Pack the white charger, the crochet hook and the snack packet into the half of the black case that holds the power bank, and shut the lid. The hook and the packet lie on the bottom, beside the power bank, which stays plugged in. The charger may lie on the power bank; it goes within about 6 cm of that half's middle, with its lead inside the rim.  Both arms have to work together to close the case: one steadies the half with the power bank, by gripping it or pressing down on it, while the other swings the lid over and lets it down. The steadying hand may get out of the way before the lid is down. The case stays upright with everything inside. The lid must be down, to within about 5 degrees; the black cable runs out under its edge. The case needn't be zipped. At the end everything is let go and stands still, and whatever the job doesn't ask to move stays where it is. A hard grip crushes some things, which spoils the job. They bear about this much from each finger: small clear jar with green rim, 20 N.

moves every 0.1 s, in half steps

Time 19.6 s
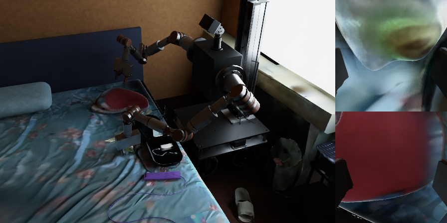C534 R412774745476596487417486553072e448758805 L440818604494599513589499546072e516752564

L500504500
L498506499
L498506499
L500504500
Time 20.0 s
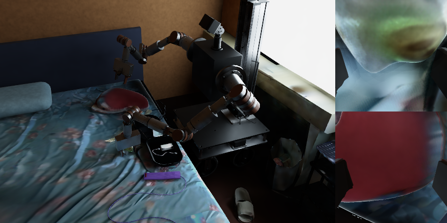C534 R412774745476596487417486553072e448758805 L440819604494599513589499546072e516752564

L500506500
L500504500
hold
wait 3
L497500501500500500495
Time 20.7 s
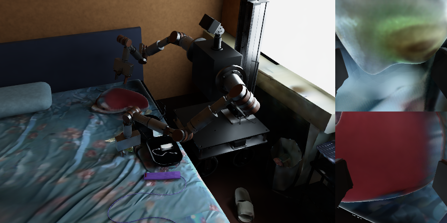C534 R412774745476596487417486553072e448758805 L440819604495599513589499546071e516752564

L497500503502500501495
L499500504502500501495
L499500504501500498495
L499500504
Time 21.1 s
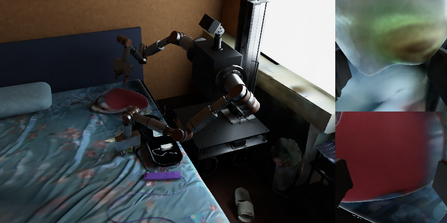C534 R412774745476596487417486553072e448758805 L440820604495599513589498546066e516752565

hold
hold
hold
hold
L500500500499500502505
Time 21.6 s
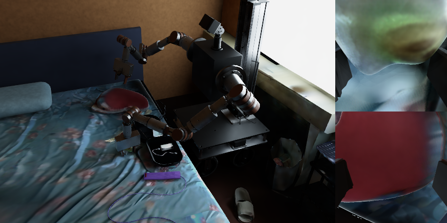C534 R412774745476596487417486553072e448758805 L440819605495599513589499546067e516752565

L499500502497500501505
hold
hold
hold
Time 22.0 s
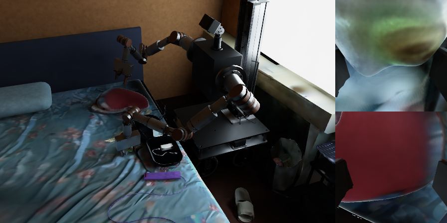C534 R412774745476596487417486553072e448758805 L440820605495599513589499546070e516752565

hold
L500500500500500500495
L500500500500500500495
L500500500500500500495
hold
